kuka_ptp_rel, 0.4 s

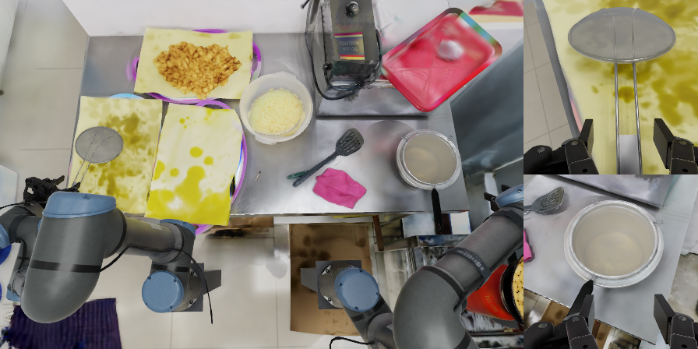R joints -150 -88 -108 -69 126 -81, 261 -687 287, 55 22 -81, 38 -92 0, 54. L joints -7 -101 -127 -47 47 111, 362 664 94, 67 -15 -73, -38 -91 -16, 54. Camera 73 -6 1217, 26 0 -96, -2 -100 0

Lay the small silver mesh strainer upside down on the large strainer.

L: PTP_REL {A1 -0.47, A2 -2.62, A3 -0.91, A4 4.22, A5 -0.03, A6 -0.65}
L: GRIP(53.6)
